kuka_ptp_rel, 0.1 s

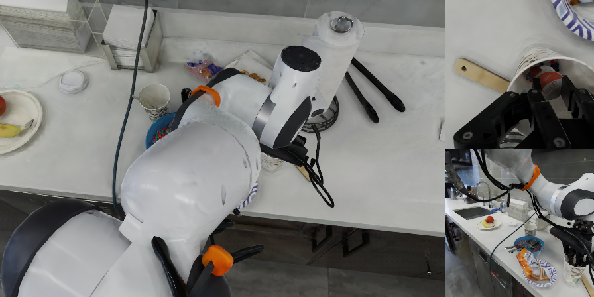R joints -29 27 -1 -101 2 129 -8, 571 -324 84, 0 1 -100, 41 91 1, 27. Camera 167 -207 873, 46 2 -89, 2 -100 -1

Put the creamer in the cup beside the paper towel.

PTP_REL {A1 -0.06, A2 0.01, A3 0.08, A4 0.01, A5 -0.02, A6 -0.03, A7 0.02}
GRIP(0.0)
